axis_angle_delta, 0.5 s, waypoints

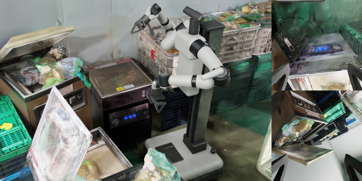R 320 -257 1144, 79 2 -61, 30 86 41, 89. L 355 172 855, 3 -1 -100, 0 100 -1, 89. Base. Camera 1001 1404 1916, -32 -76 -56, -92 39 0

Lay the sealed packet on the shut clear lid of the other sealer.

right position: 0.0 0.0 0.0
base: 2.4 -0.4 0.4
